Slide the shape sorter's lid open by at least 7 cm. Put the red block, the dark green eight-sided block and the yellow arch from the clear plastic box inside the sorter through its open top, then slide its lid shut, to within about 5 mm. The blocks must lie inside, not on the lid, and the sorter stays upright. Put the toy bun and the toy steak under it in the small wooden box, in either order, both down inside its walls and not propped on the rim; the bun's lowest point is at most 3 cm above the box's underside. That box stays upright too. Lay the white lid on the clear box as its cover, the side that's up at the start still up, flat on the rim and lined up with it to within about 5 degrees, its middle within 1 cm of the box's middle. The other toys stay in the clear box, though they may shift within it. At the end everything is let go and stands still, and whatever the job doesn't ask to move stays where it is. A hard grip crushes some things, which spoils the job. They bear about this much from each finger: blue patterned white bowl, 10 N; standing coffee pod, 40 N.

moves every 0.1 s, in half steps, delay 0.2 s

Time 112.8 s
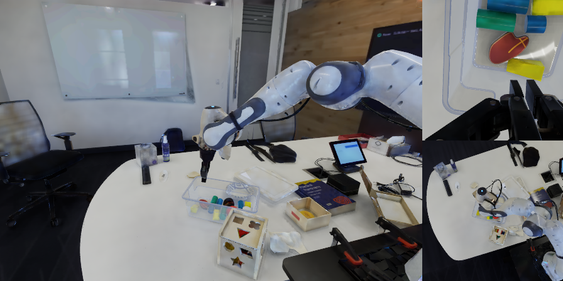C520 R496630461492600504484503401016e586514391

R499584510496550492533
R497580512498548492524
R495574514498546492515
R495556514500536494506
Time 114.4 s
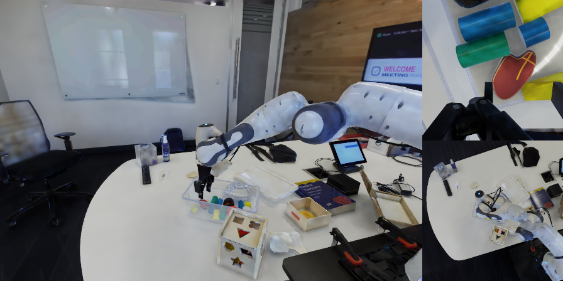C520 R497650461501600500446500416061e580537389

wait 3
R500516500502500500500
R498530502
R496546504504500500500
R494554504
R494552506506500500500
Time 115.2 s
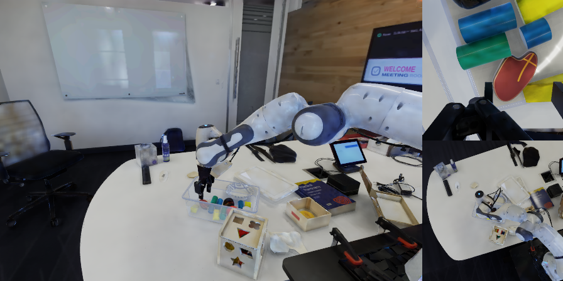C520 R497652461501600500446501416061e580539388

R492544506
R492534508
R494530508
R496528508
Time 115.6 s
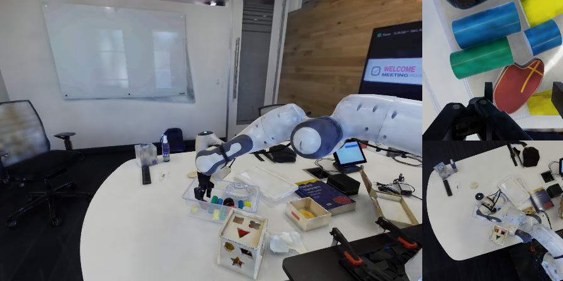C520 R497659461502600502446502416061e580547387

R498530508
R500528506
R504524504
R504516506
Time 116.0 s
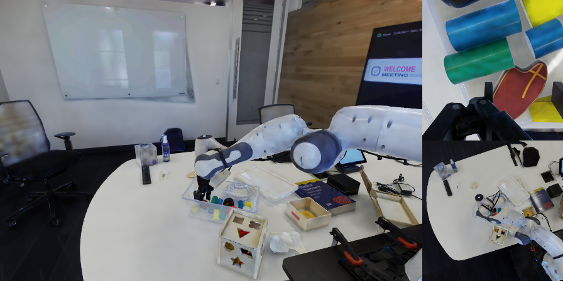C520 R497663461502600502446503416061e580556384

R502508506
R502502508
R502500506
R504502506
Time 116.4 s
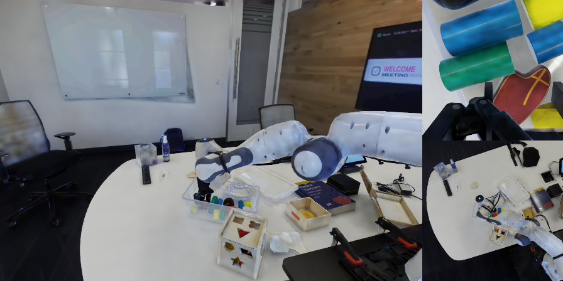C520 R497665461501600503445503416061e581560383

R504502506
R504504504
R504504504
R502502502
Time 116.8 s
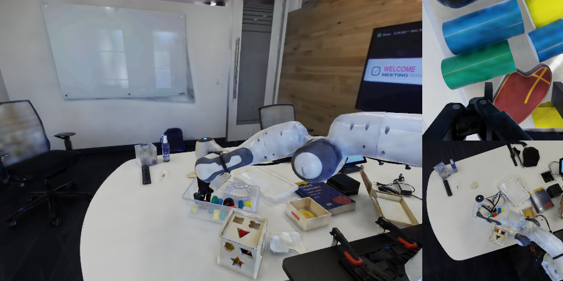C520 R497665461501600503445503416061e581561383

hold
hold
hold
hold
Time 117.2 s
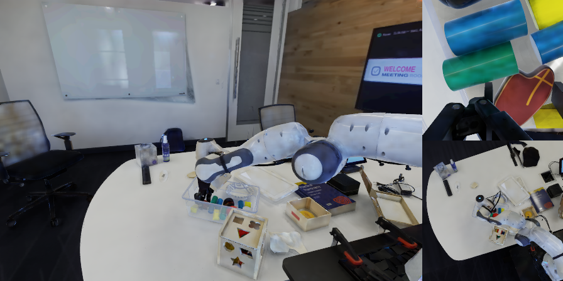C520 R497665461501600503446503416061e581561383

R500500500498500500460
R500500500498500500460
R502500502500500500460
R502500502500500500460
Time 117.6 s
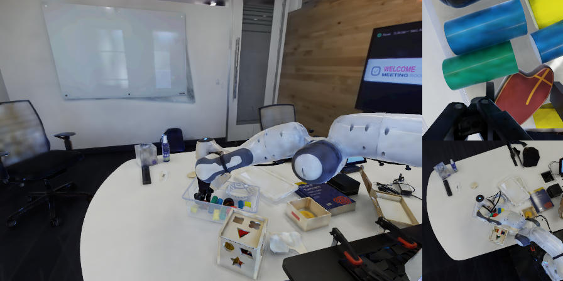C520 R497665461501600503446503416054e581561383

R502500502500500500460
R500500500500500500460
hold
hold
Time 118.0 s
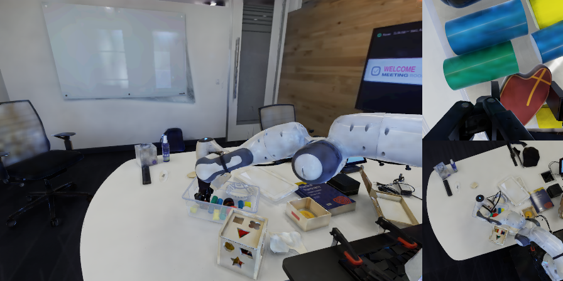C520 R497665461501600503446503416050e581560383

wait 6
R502488498
R506474496
R508456494e486356537
R510436491e486332539
R515404487
R521386481496500494490
R521356481
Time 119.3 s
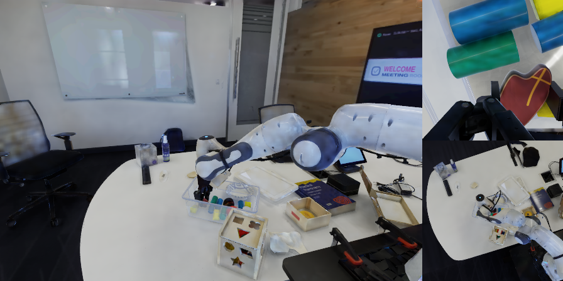C520 R496661463499600504447503415050e580551386

R519332479498498496490
R545324474
R572324464496496496490
R626372453496494496490
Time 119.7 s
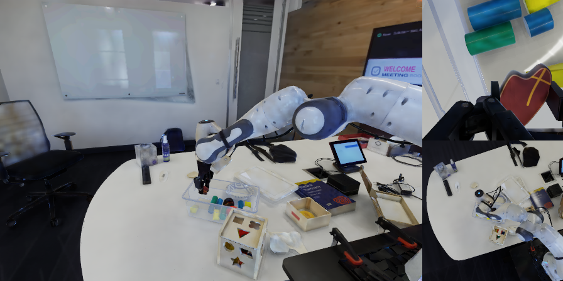C520 R496642464499600504448503415050e580530388

R667418445496494496490
R699470435496492496490
R720516412494492494490
R725542396494490494490
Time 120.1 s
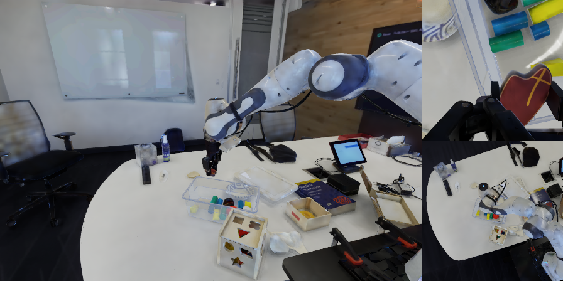C520 R508621467498600505448503415050e587505389

R717542394494490496490
R701522409498490500490
R688498430502490502490
R679486442504490502490
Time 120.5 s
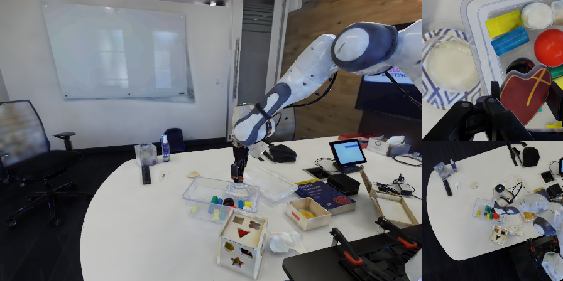C520 R540628459501600500449501414049e600489389

R675482446504490502490
R672484451504490504490
R672488455506490504490
R670490459506490504490
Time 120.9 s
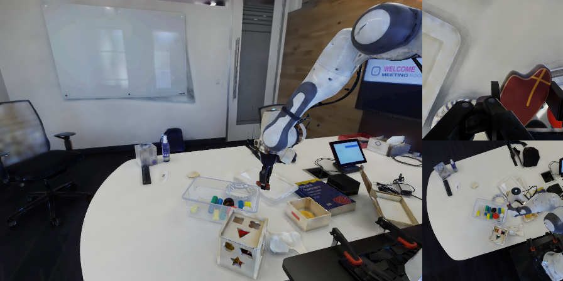C520 R569631452502600498451499413049e612480388

R668492461506490502490
R652492466506490502490
R637490473506490502490
R601500479506490504490
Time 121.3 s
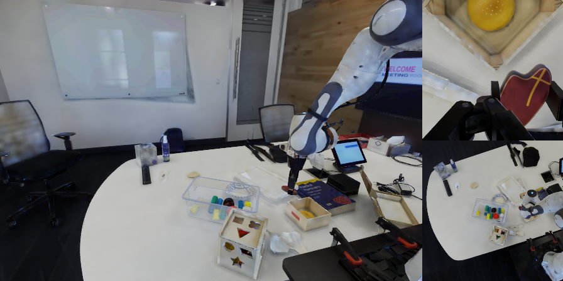C520 R598633447501600497453498412049e624475388

R573510486508492504490
R536514494508492502490e512504505
R508518500508492502490
R488514507506492502490
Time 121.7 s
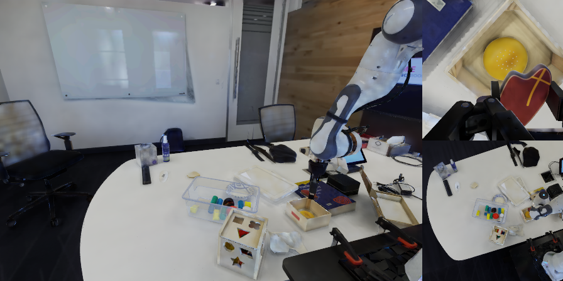C520 R617636443501600497454498411049e633474388

R483508511506494502490
R483504513506494502490
R483500515506494502490
R483498517506494502490
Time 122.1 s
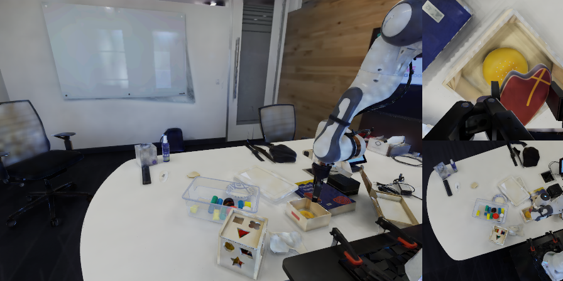C520 R619638441501600497455498411049e633475389

R483498517508494502490
R485498515506496502490
R488500509
R494502504
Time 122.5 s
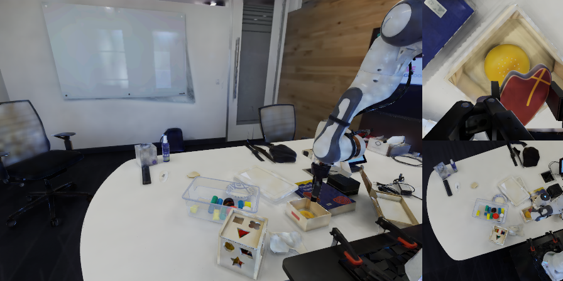C520 R617638442500600499456499410049e633475389

R498502504
hold
hold
hold
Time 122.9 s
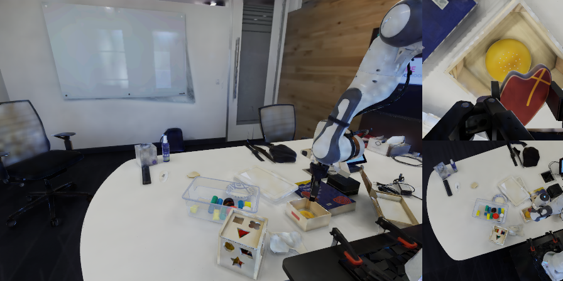C520 R616638443500600500457500410049e633475389

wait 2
R504520500
R508542504
R508572504
R506594504
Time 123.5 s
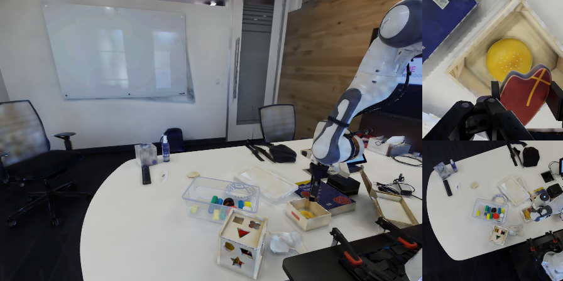C520 R616639443500600500457500410049e633477390

R502596504
R498592504
R498572504
R500552502
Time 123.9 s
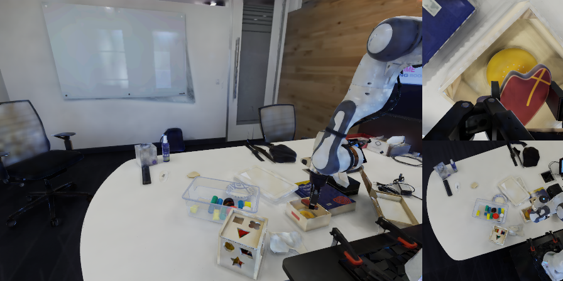C520 R618650443499600500457500410049e632484397

R500530502
R500512504
R500502504
hold
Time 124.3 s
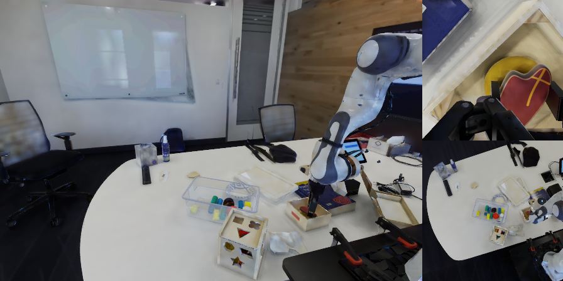C520 R618658442499600500457500410049e631492401

hold
hold
hold
hold
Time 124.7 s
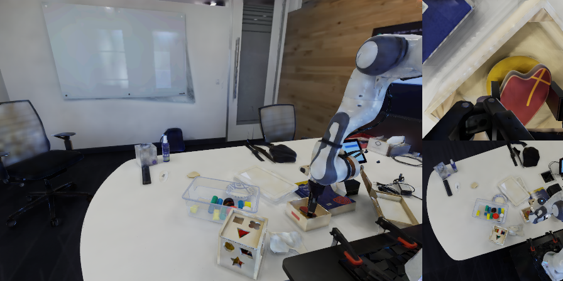C520 R618658443499600500457500410049e630492402

hold
hold
hold
R500484496500500500514
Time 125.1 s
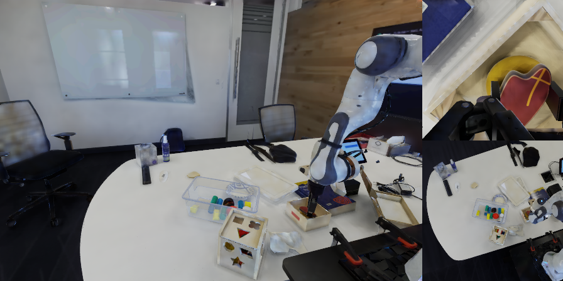C520 R618658443500600500457500410049e630492402

R502470492500500500509
R502444492500500500509
R501420488
R501392486
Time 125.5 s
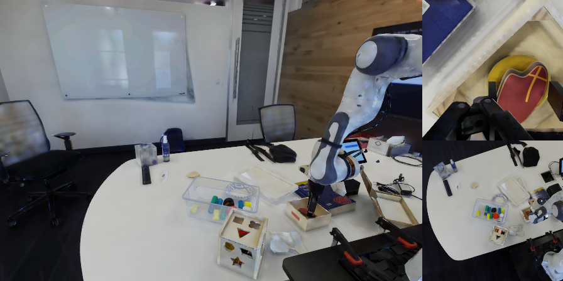C520 R618658443500600501457501410056e630491401

R501374482
R496374504494508498500
R494380528494516498500
R488402571494528498500
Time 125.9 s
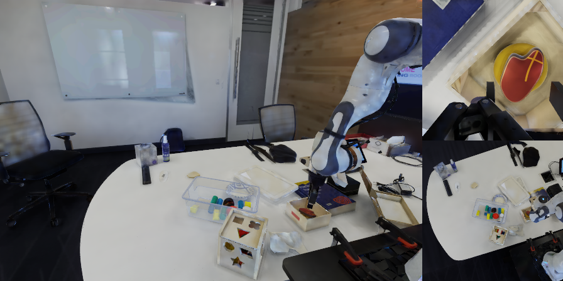C520 R617646446500600503456503410058e631483396

R480424605494536498500
R471442632494540498500
R464454648494542496500
R460464652494544496500
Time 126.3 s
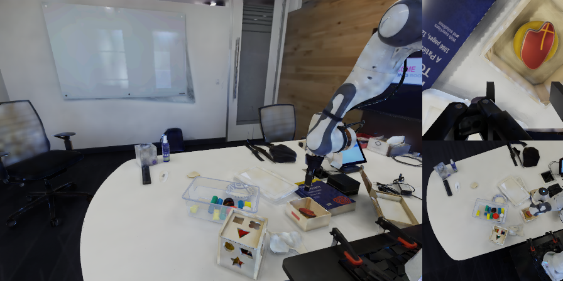C520 R616631458502600504445504417058e631475389

R460474656494544496500
R464484644494540498500
R469492634494536498500
R476498611492532500500
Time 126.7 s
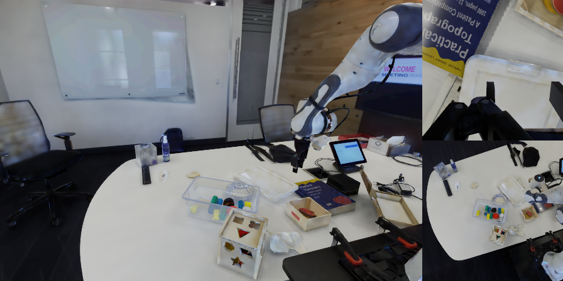C520 R611621480506600504429507430058e627479392

R479502595492526500500
R484506569492520500500
R487510549492514502500
R489514527492510502500
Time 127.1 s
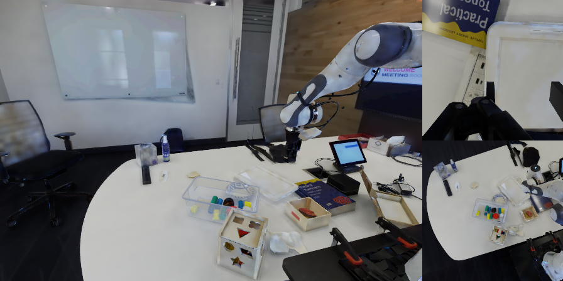C520 R608618497508600503419508442058e624487397

R493514510492506502500
R496514500492504502500
R498512496492502502500
R498510494492502504500
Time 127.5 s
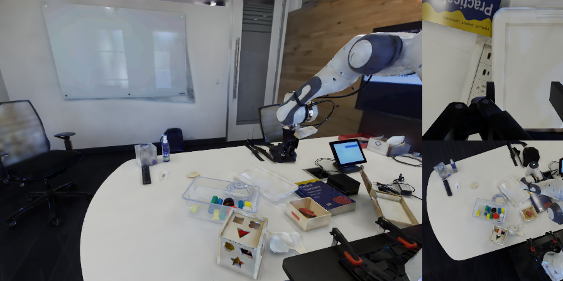C520 R607618502508600503417508445058e623491400

R498510492492502504500
R500508494494502502500
R500506498
hold
